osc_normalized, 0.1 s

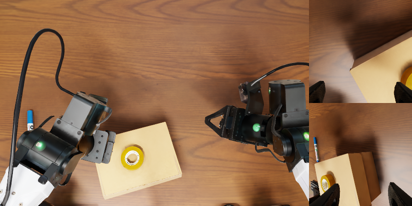R 232 -127 182, 31 61 -73, 2 -77 -64, 47. L 198 157 170, 33 -10 -94, -27 -96 1, 68. Camera 24 36 908, 33 -3 -94, 0 -100 3

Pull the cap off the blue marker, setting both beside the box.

[0.000, 0.000, 0.000, 0.000, 0.000, 0.000, -0.04, 0.038, 0.164, -0.048, 0.007, 0.030, 0.078, -0.30]
